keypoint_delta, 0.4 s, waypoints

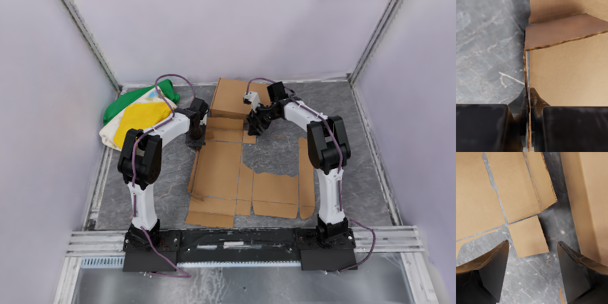R 67 922 617, -71 68 19, 40 17 90, 60. L -163 945 536, 2 97 24, 99 1 -11, 2. Camera 982, -3 88 48, 100 4 0

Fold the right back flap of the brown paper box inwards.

R499509498499501494503504502 L500500500495500500504500499
